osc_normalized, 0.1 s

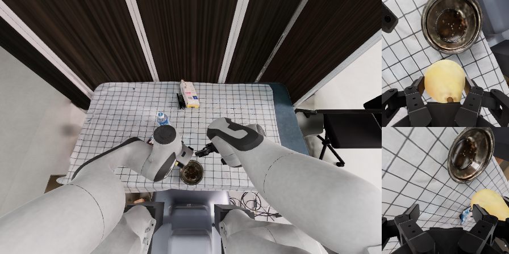R 345 -68 119, 1 59 -81, -60 65 46, 85. L 302 67 123, 0 1 -100, -88 47 0, 61. Camera 144 -22 865, 40 2 -91, 3 -100 -1

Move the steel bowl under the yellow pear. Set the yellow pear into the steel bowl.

[0.115, 0.078, 0.022, 0.084, -0.148, 0.078, -1.00, -0.102, -0.133, -0.025, 0.000, 0.000, 0.000, 0.50]
